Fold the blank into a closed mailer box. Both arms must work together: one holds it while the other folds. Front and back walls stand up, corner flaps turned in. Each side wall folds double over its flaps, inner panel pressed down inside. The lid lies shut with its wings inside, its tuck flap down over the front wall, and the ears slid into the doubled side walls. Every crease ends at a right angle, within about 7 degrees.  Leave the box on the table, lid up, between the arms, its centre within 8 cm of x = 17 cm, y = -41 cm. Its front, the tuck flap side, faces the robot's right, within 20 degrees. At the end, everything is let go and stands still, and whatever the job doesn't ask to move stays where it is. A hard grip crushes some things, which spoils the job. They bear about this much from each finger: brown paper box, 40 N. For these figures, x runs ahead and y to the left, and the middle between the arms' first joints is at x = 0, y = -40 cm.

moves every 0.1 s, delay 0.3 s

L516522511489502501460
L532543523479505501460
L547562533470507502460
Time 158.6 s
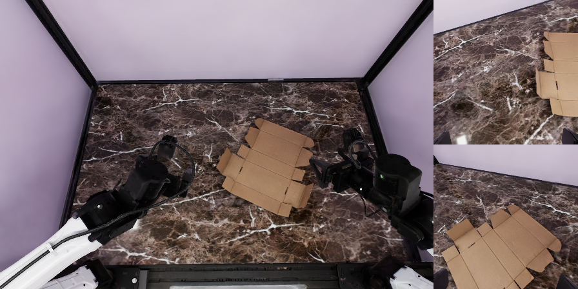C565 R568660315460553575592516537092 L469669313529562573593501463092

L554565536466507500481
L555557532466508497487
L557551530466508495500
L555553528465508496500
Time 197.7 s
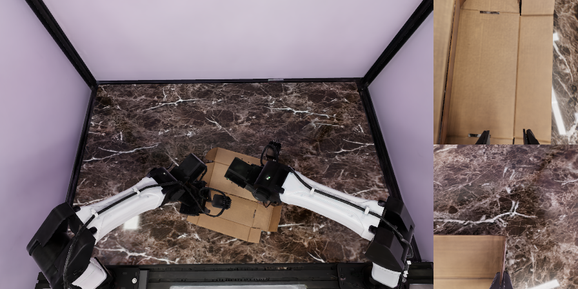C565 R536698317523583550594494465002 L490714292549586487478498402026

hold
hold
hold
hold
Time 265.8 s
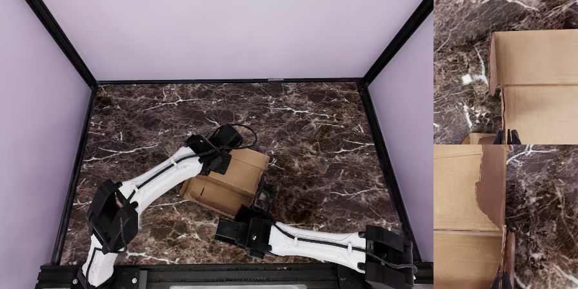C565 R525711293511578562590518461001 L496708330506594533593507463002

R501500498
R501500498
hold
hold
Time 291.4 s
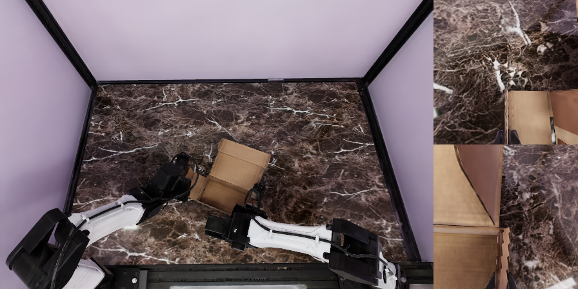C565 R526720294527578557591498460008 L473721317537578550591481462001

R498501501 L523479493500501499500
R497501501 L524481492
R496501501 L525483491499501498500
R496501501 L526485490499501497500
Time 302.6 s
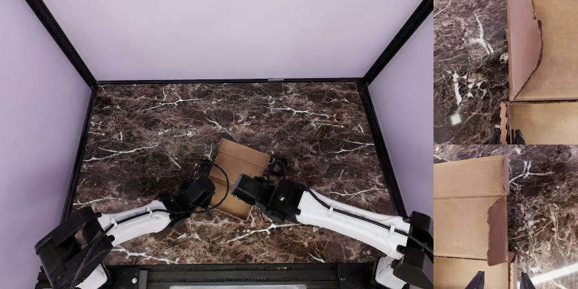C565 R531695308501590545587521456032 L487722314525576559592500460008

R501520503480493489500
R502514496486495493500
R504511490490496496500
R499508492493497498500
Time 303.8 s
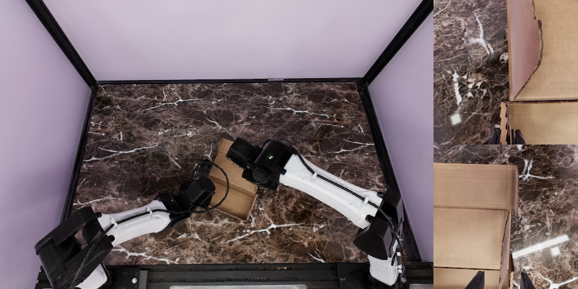C565 R530698313510597522591500459032 L487722314525576559592500460008

R501499501
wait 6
R501508503501500500492
R502517505500500499492
R503525506500500499494
R503530507
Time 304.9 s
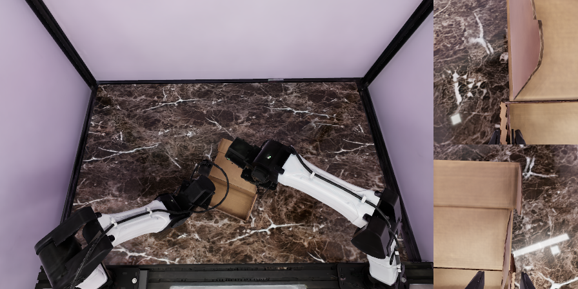C565 R530698313510597521591500459030 L487722314525576559592501460008

R503525507
R502517506
R500510504501499499481
R500508502500499499481
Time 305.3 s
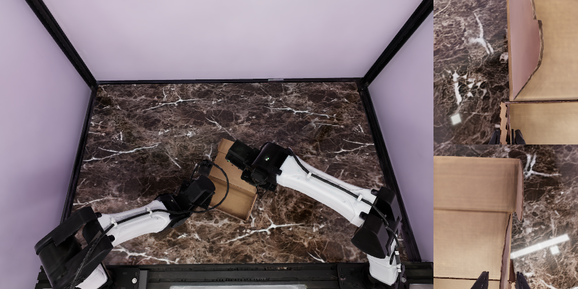C565 R531704314511597521591499459025 L487722314525576559592501460008

R502508500500499498489
R502508500
R502508500
R501507500
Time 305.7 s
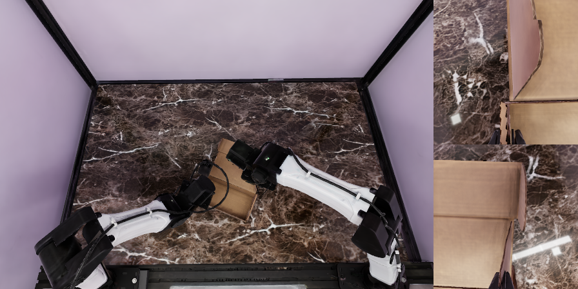C565 R531705315510597522591500459003 L487722314525576559592501460008

R500505500
R500503500
R500502499
hold
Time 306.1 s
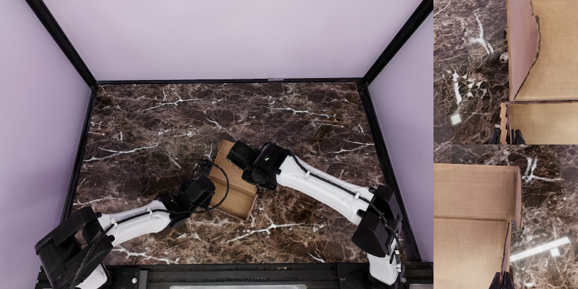C565 R532706315511597522591499459003 L487722314525576559592501460008

hold
hold
hold
R500498498501501501500
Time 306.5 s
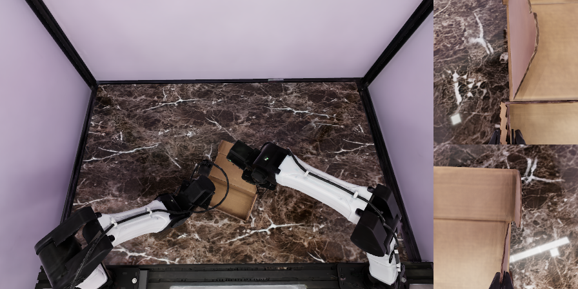C565 R532707316511597522591499459003 L487722314525576559592500460008

R500498497503501501500
R500496496505500502500
R498490496508500504500
R497483496509500504500
R497477496509501504500
R496475496508502503500
R497476497508502503500
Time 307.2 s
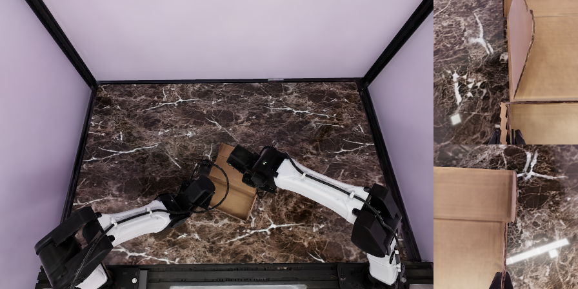C565 R532711314512596524592499460003 L487722314525576559592500460008

R498477499507502503500
R500477501506502503500
R500477502506502503500
R500477502506502503500
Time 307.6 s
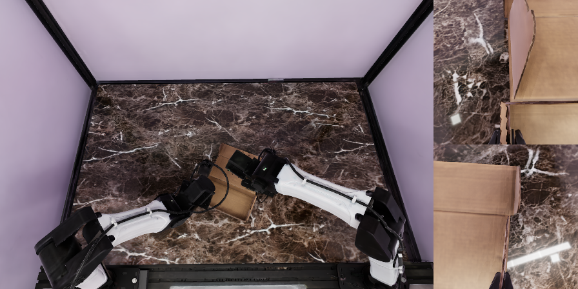C565 R532711312512596527592500461003 L487722314525576559592500460008

R500477502506502503500
R500477502506502503500
R500479502505502503500
R501486502503501502500
R502495501
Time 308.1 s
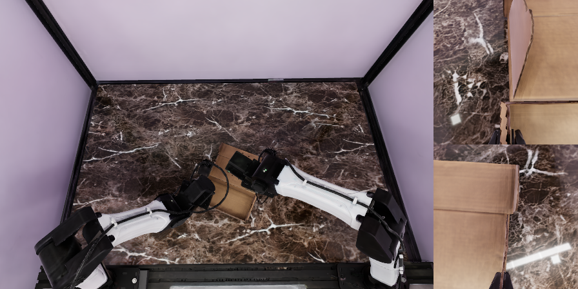C565 R531708313511595529592502460003 L487722314525576560592500460008

R502502500
R501505499
R500505499
R500504499
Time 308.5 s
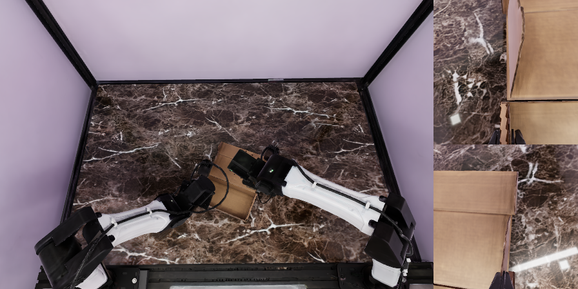C565 R531704313508594532591506459003 L487722314525576560592500461008

R500504500
R500504500
R499504500
R499504500
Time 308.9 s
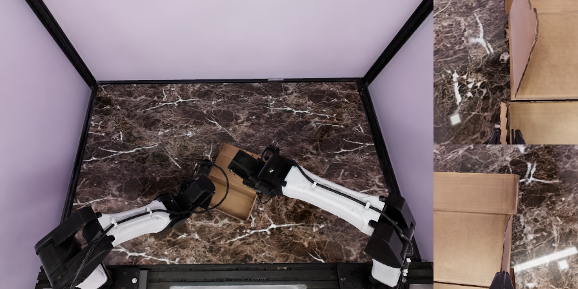C565 R532704313509594532591505459003 L487722314525576560592500461008

R499504500
R499504500
R499504500499500500520
R499503500499500500520
R499501500500500500514
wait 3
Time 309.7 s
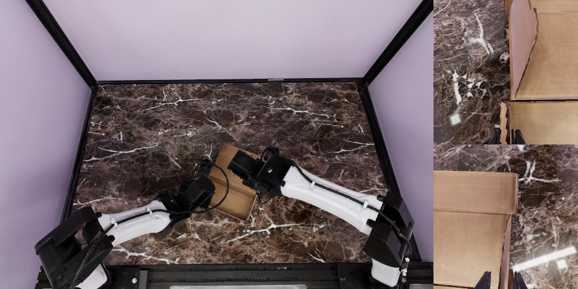C565 R532705313510594531591504459022 L487722314525576560592500461008

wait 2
R500485495
R502471490
R513469486505490503484
R523471484510479505484
R534475483514470507490 L500499499500499500500
R531473490519464510500 L500499497500497500500
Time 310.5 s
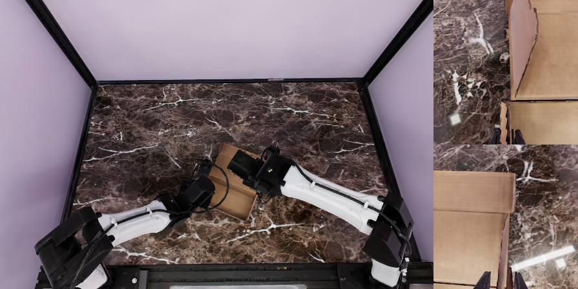C565 R532702312510594531591504459016 L487722314525576560592500461008

R511477499522461512500 L500499494500494500500
R497485502523459512500 L501500490500491500500
R487489502522457511500 L501500486500487500500
R483491499522456511500 L501499482500485500500
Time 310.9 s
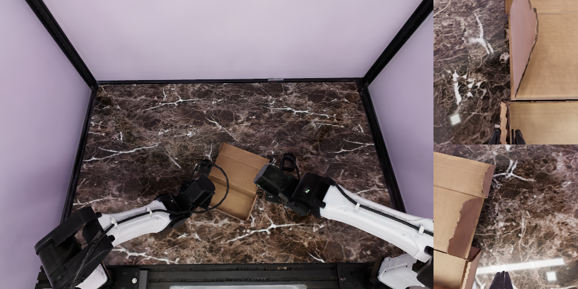C565 R547698303496591541598511486002 L487722314525576560592500461008

R483488498523456512500 L501499480499482500500
R483484497524456514500 L502499478498481499500
R482483496524455514500 L503499478498479499500
R482482495524455514500 L503499477498478498500
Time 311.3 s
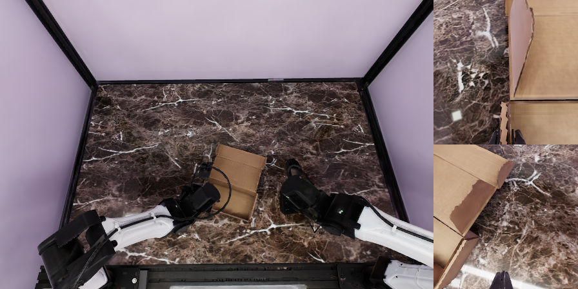C565 R548699300473584548596517524002 L487722310517575564596502473008

R475487493524457514500 L504499476498478498500
R470491490523459513500 L504499475499478497500
R466495487522461513500 L504498475499479497500
R465496487521463513500 L505498476499479497500
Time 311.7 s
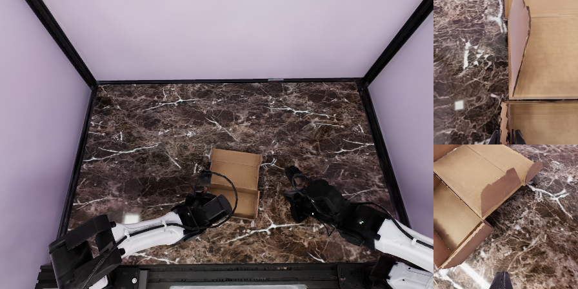C565 R549700299450573546579518558002 L488722305504575566599503490008

R467499487521464513500 L505498478498481497500
R469499487521465513500 L506498480498483496500
R471496491519470513500 L505498483498487496500
R472493495518475513500 L505498485498490496500
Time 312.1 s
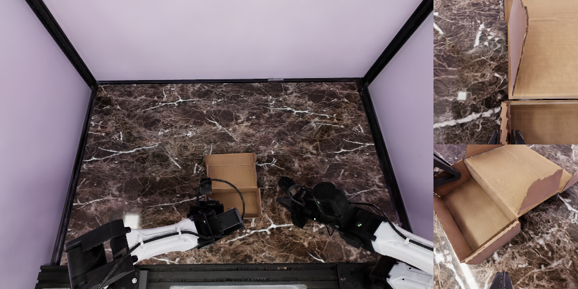C565 R543705295432565535556515582002 L489722299491574567600504509008

R473491499516479512500 L506498489498493496500
R475492500515481511500 L506498491498496496500
R481490500512485510500 L507498493498498496500
R486485501511489510500 L508498494498499496500
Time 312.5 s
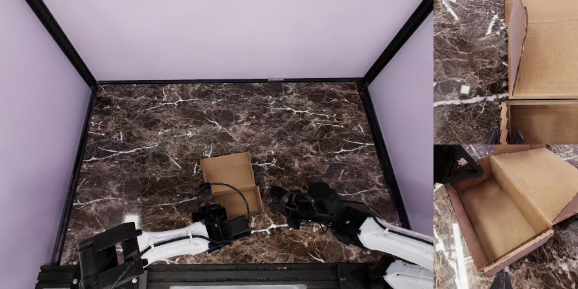C565 R537709293423558524536509593002 L489722296484574566598504519008

R489479502510492510500 L508499494498499496500
R490479502509494509500 L508499494498500496500
R492482501508494507500 L508499495498500497500
R493484500507495507500 L508498497498500497500
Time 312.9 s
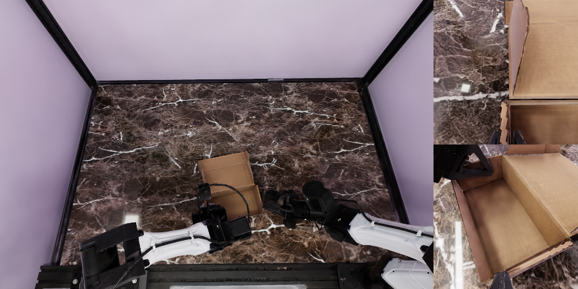C565 R534711293419555520528506596002 L488722296483574566598503521008

R494486500506495506500 L508499498498500497500
R496489501504497505500 L507499499499500497500
R498493500503498503500 L506498500
R499497500 L506499501
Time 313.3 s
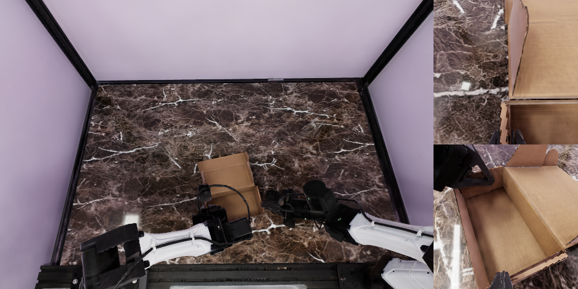C565 R533709293416551519525504597002 L489722295483575564598503522008

L505499501
R501501499 L505499501
R502502499 L505499501
R502502499 L504499501
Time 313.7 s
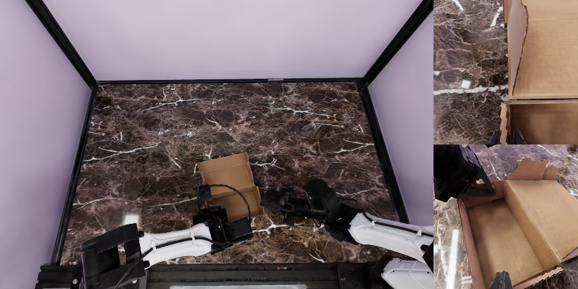C565 R532707293414548519523501597002 L489722294483575563598503522008

R502502499 L503499501
R502502499 L503499501
R501502499 L502499501
R501502499 L503499501
R501502499 L503499501
R501502500 L502499501
L502499501
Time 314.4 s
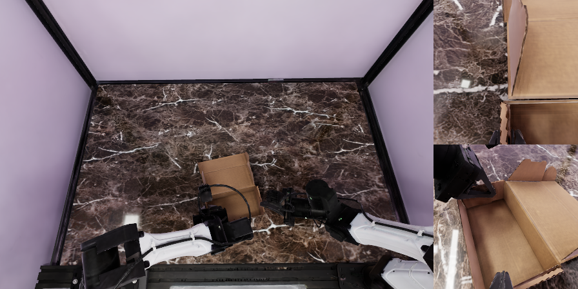C565 R532707293414548519522501597002 L490722294484576563598503521008

L502499501
L502499501
L502499501
L501499501
L501499501
L501499501
hold
L501499501
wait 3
R498508499
R497517498500501500500
R497520499
